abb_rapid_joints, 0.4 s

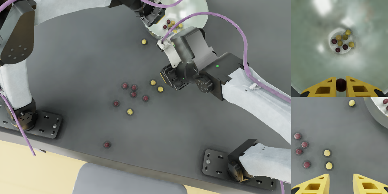R joints 50 72 46 -31 0 0, 204 -71 115, 35 41 -84, 76 -65 0, 24. L joints -39 108 86 -37 0 0, 366 8 125, 40 -32 -86, -64 -77 0, 7. Camera -157 -78 858, 34 7 -94, 23 -97 0
T_ROB_R: MoveAbsJ [49.7,71.9,45.9,-31.1,0.1,-0.3], vmax, fine, tool0;
T_ROB_R: g_MoveTo 23.5;
T_ROB_L: MoveAbsJ [-39.5,108.4,85.8,-36.6,0.1,0.1], vmax, fine, tool0;
T_ROB_L: g_MoveTo 6.5;

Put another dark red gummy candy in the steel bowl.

T_ROB_R: MoveAbsJ [54.9,85.3,45.7,-23.6,0.2,0.1], vmax, fine, tool0;
T_ROB_R: g_MoveTo 24.2;
T_ROB_L: MoveAbsJ [-40.0,133.7,109.9,-38.8,0.1,0.0], vmax, fine, tool0;
T_ROB_L: g_MoveTo 1.6;
